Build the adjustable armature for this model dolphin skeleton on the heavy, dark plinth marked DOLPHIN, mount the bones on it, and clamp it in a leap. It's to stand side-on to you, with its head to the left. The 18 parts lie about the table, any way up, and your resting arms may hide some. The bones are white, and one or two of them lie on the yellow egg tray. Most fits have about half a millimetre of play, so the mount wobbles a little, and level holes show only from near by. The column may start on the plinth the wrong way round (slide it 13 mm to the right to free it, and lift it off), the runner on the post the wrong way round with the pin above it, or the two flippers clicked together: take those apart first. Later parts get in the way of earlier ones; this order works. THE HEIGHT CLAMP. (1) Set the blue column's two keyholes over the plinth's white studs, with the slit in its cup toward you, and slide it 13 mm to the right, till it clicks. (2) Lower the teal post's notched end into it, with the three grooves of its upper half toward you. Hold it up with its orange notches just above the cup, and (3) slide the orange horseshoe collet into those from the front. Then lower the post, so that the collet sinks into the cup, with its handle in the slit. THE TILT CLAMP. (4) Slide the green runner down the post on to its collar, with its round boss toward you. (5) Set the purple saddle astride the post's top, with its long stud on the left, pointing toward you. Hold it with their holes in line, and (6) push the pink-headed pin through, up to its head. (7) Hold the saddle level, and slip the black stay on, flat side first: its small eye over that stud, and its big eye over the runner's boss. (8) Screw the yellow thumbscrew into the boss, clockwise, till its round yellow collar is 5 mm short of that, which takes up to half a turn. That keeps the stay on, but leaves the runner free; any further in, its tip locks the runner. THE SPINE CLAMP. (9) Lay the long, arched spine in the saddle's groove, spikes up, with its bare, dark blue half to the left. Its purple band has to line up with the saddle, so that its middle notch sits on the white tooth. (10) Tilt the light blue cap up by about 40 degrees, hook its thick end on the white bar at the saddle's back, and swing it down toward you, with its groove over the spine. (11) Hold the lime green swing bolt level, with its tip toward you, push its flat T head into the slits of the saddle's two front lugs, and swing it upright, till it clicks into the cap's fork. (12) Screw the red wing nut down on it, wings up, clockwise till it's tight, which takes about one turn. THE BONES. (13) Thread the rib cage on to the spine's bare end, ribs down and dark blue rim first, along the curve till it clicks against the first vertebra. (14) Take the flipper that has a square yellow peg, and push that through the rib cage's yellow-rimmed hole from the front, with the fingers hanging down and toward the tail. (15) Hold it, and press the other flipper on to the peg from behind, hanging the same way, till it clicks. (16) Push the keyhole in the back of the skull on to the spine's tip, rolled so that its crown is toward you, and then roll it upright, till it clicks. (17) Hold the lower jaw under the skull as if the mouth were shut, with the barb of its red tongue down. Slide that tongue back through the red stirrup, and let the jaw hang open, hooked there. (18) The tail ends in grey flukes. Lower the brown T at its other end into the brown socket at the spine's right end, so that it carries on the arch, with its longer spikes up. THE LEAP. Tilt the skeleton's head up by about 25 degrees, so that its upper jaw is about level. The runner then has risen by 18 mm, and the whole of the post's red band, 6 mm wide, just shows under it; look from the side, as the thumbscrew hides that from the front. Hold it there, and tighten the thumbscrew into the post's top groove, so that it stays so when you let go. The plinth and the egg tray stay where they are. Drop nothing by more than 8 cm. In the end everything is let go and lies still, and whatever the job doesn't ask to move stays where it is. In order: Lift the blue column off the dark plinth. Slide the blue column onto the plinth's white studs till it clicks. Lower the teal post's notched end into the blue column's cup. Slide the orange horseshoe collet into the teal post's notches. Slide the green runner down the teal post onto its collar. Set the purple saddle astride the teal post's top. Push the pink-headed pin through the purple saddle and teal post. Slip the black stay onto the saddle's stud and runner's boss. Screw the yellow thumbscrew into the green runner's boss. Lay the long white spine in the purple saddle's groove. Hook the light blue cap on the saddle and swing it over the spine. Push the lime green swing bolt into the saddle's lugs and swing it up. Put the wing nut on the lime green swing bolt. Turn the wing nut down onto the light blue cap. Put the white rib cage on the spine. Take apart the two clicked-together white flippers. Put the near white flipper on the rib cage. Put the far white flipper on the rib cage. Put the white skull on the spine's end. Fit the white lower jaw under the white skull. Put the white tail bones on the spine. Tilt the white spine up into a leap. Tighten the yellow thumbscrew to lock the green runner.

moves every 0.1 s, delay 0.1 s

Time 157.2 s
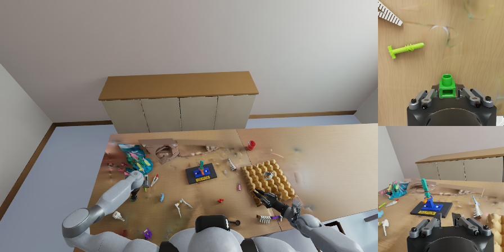C549 R590772352439533572579520558023e646677244 L396823362475597499512502401030e379710289

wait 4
L500489499
L500477500
L505470507501502500490
L511470510502503500490
L523477512501507500490
L530482515501510500490
